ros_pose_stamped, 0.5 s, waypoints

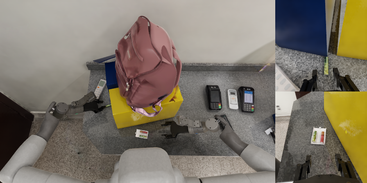R 289 -120 78, 6 89 -45, 100 -7 0, 49. L 467 230 47, 35 -73 -59, -90 -43 -1, 30. Camera 36 28 1091, 44 -1 -90, -3 -100 0
right_pose: {position: {x: 0.2895, y: -0.1201, z: 0.0781}, orientation: {x: -0.624, y: -0.580, z: -0.383, w: 0.357}}
right_gripper: {position: 0.0494}
left_pose: {position: {x: 0.4670, y: 0.2298, z: 0.0473}, orientation: {x: 0.752, y: -0.478, z: 0.385, w: 0.241}}
left_gripper: {position: 0.0304}

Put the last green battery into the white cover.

right_pose: {position: {x: 0.2895, y: -0.1202, z: 0.0781}, orientation: {x: -0.624, y: -0.579, z: -0.383, w: 0.358}}
right_gripper: {position: 0.0496}
left_pose: {position: {x: 0.4683, y: 0.2235, z: 0.0371}, orientation: {x: 0.743, y: -0.492, z: 0.380, w: 0.248}}
left_gripper: {position: 0.0225}
